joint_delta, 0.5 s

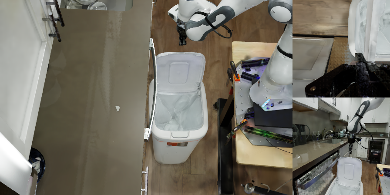R joints -19 3 -7 -145 2 149 -32, 418 -210 -54, 1 -1 -100, -8 100 -1, 0. Camera 525 849 1403, 3 -45 -89, -100 -8 1

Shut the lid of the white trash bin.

R503586511519526556488500
